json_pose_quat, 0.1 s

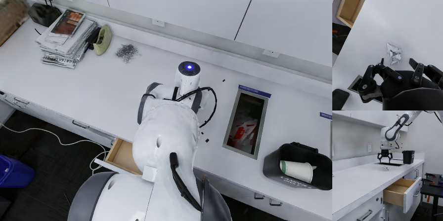R 594 85 69, 0 0 -100, 79 61 0, 88. Camera 220 33 867, 41 15 -90, 33 -95 -1
{"arm": {"position": [0.594, 0.085, 0.069], "rotation": [0.002, 0.441, 0.897, 0.000], "gripper": 0.088}}

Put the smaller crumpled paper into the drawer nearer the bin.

{"arm": {"position": [0.593, 0.088, 0.038], "rotation": [0.003, 0.439, 0.898, -0.001]}}
